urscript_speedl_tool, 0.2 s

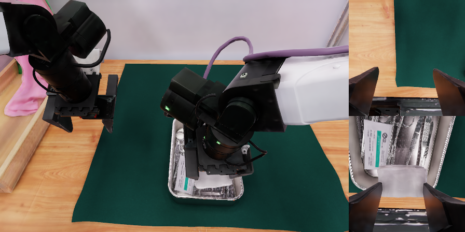R 73 407 248, 0 91 41, 100 -1 4, 64. L -187 362 338, 0 93 36, 100 1 -1, 86. Camera 494, -1 70 71, 100 1 0

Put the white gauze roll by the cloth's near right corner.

speedl(in_tool([-0.001, 0.002, 0.002, -0.02, -0.02, 0.00]), a=5) # right
rq_move(98) # right
speedl(in_tool([0.000, 0.000, 0.000, 0.00, 0.00, 0.00]), a=5) # left
rq_move(0) # left
